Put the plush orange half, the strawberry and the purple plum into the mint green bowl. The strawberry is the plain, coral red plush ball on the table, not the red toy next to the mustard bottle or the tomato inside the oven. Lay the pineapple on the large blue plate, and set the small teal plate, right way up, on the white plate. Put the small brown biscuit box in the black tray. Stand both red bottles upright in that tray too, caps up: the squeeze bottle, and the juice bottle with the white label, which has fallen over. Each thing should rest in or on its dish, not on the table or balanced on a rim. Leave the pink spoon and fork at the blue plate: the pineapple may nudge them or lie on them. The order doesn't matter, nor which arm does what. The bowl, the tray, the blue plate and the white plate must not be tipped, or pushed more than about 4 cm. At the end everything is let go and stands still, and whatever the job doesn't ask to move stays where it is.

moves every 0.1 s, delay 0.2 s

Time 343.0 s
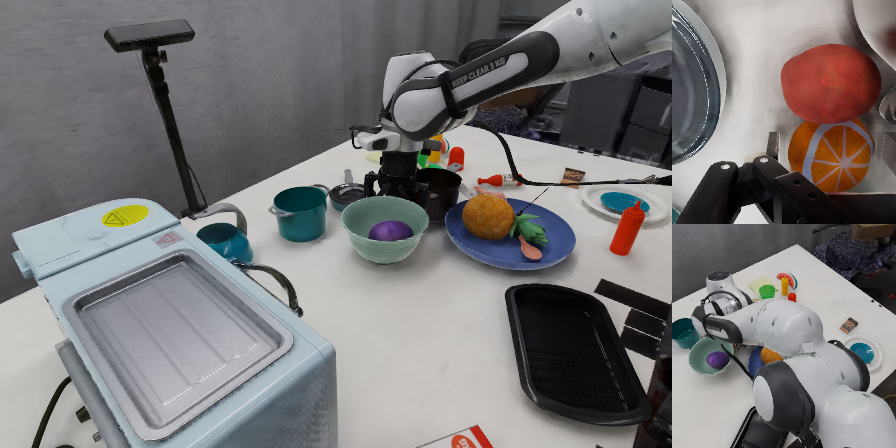C533 R528628448495600491588500452076e614523376

R499500500500501500460
R499500500500500500460
R499500500500500500460
R499500500500500500460
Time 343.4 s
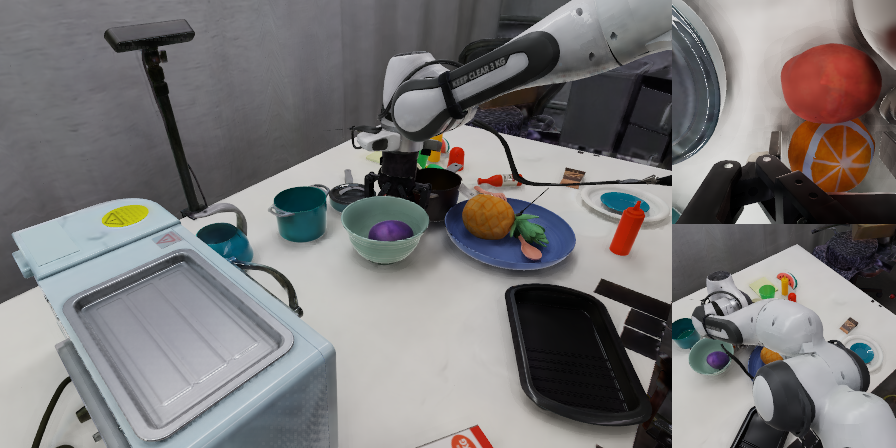C533 R528628448495600492588500452068e614522376

R499500500500500500460
R499501500500500500460
R499501500500500500460
R499501500500500500460
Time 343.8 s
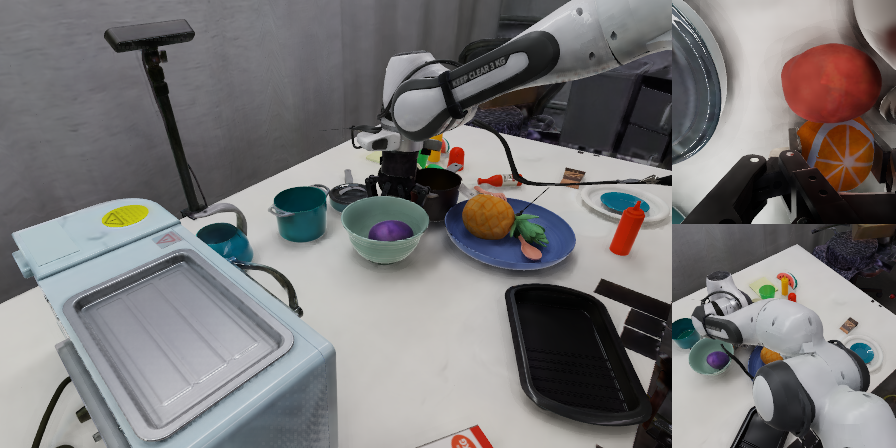C533 R528628448495600492588500452049e614522376

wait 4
R499493499498500499490
R498485498497500498490
R497475499497500498490
R496467502
R496463503
